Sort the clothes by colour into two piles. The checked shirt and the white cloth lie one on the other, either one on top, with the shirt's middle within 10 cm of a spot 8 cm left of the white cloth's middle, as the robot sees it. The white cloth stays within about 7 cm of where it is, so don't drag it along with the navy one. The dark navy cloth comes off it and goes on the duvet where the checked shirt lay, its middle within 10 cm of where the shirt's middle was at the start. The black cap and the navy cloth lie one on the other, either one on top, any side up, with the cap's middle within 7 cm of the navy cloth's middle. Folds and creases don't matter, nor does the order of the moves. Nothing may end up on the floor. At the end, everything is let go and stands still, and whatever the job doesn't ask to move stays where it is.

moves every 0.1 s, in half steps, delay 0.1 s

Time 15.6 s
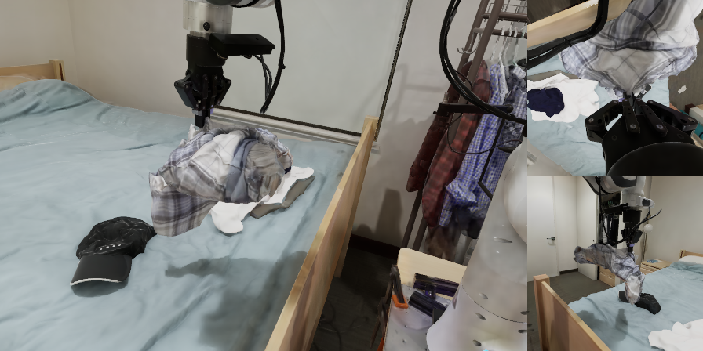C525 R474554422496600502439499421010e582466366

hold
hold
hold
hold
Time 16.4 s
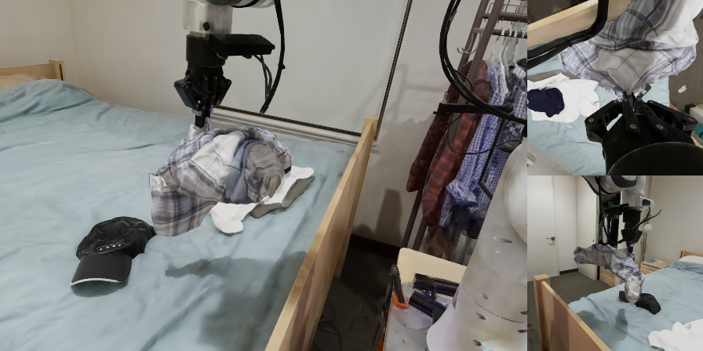C525 R474555422496600502439499421010e582466366

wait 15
R499498530503504503491
R494496557504508507491
R492494582507512510491
R490492598507514510491
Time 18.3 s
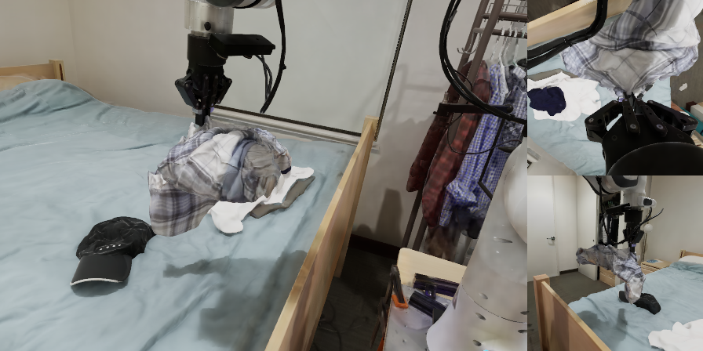C525 R474554427493600504436499423010e582467367

R486490602507514510491
R483492579506510508491
R482492581506510508491
R480490585506510508491
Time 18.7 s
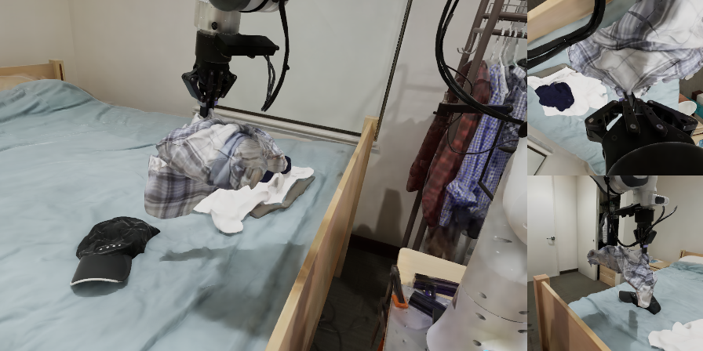C525 R473553440489599509431498427010e580468370

R480488596507512510491
R482490581506510508491
R479490583506510508491
R477490588506512508491
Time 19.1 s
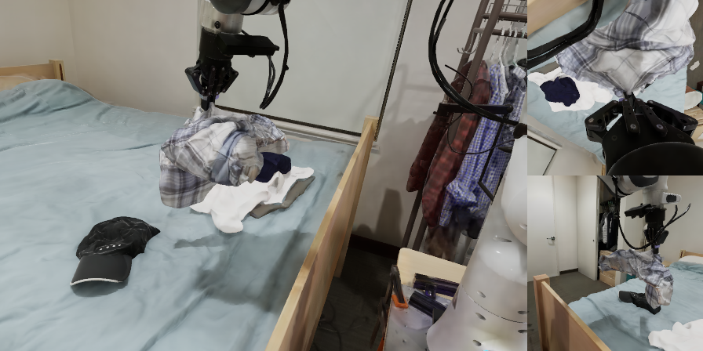C525 R472552452485598513427498431010e578469373

R476488598506514511491
R480490582506510508491
R480490585504510510491
R477490588506512511491
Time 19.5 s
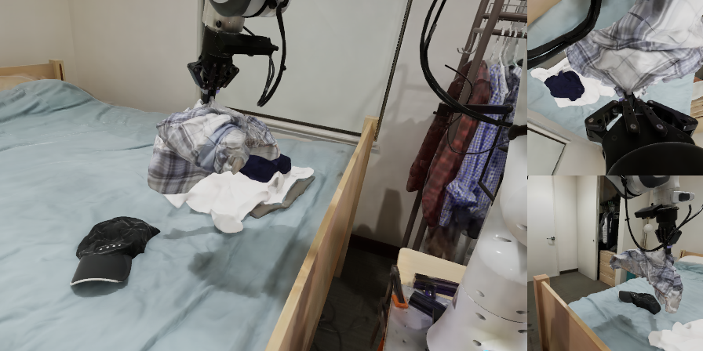C525 R471551464481597517424497435010e575471377

R476488598507514513491
R479490581504512510491
R477490585503510511491
R475490588504512513491
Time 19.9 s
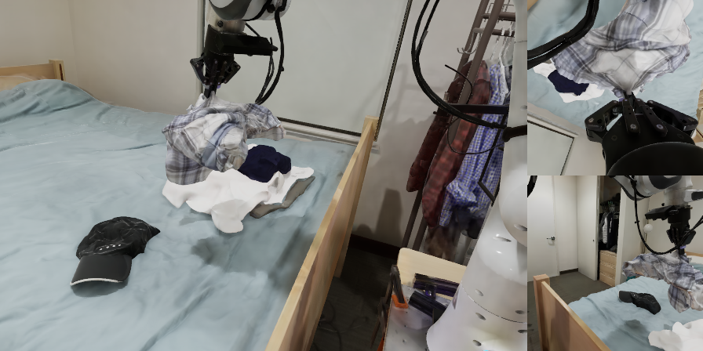C525 R470550476479595522420496440010e572474382

R472488599506514514491
R475490582503510511491
R475490585501510513491
R473490589503512514491
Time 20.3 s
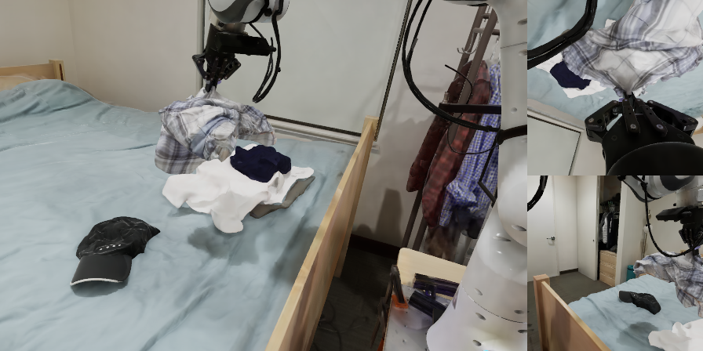C525 R468549488476593527417494445010e569478386

R473488600504514516491
R476490583504510513491
R475496588506512514491
R473498592506514517491
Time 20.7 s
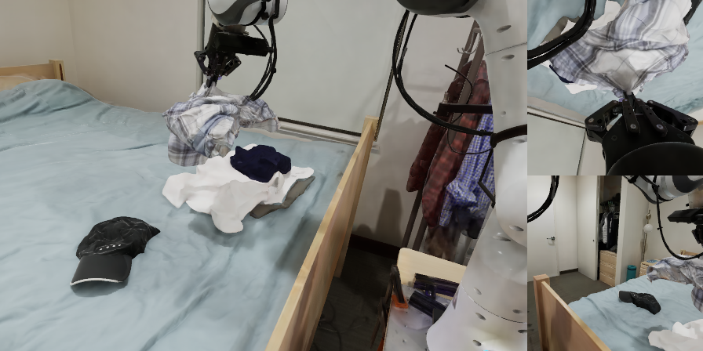C525 R467549500473591532414492450010e566482392

R473502600507514518491
R476502583506512514491
R483530565503510508491
R484554547500508503491
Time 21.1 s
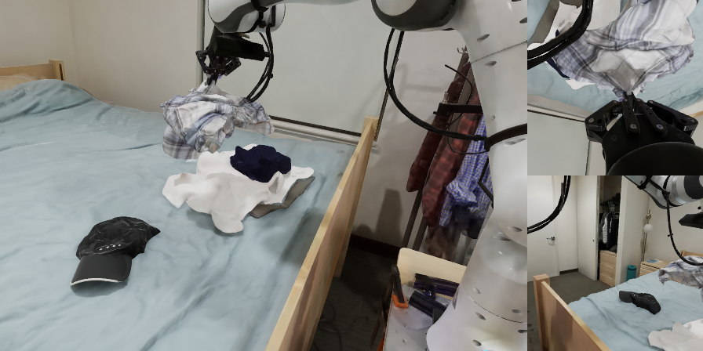C525 R466550511471588537411489455010e563488397

R489576537500508500491
R492560531500506500491
R500562520501506499491
R507564510504506496491
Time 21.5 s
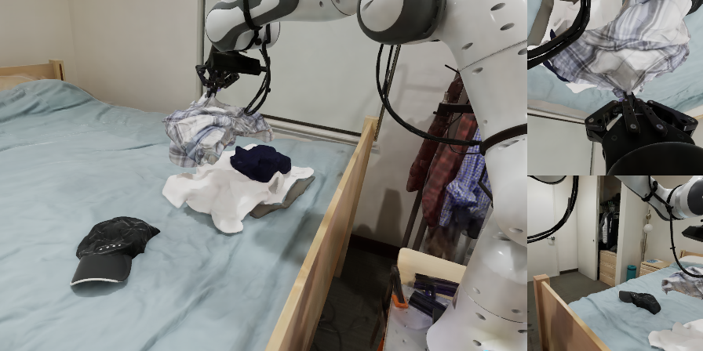C525 R465562514473589537410490458010e560492399

R511572500506506494491
R513556496504504496491
R521560487506504494491
R534566483508506492491
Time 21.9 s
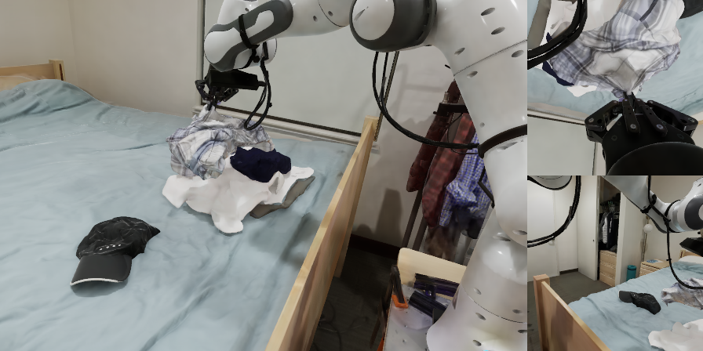C525 R466572514476589539409492460010e558494399

R541574479510506490491
R542582472508506489491
R545584469508506489491
R541572473507506490491
